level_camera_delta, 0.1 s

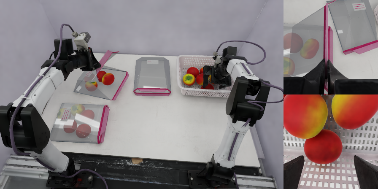R 369 768 588, -3 92 39, 100 6 -6, 87. L -224 596 596, 46 50 74, 89 -31 -34, 3. Camera 838, -2 82 57, 100 3 0

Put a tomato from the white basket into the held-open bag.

R491531510501498503499 L500500500500500500497
